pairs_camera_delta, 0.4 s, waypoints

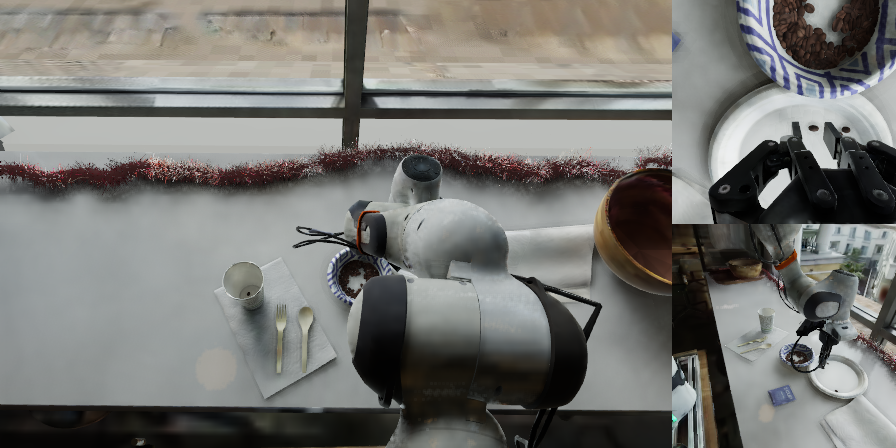R 147 60 1098, 0 47 88, -66 -67 35, 30. Camera 1039, 0 -46 -89

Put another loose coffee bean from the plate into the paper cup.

position x=+3 y=+0 z=+23 rotation rx=+0.9 ry=-0.1 rz=+0.4 grip=+1
